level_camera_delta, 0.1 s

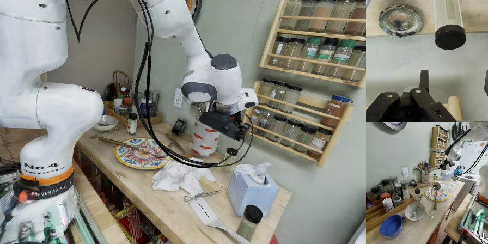R 257 290 689, 42 79 46, -72 -2 69, 56. Camera 503, 7 37 93, 98 -18 0

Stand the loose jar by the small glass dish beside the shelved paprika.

R491529500496501501501
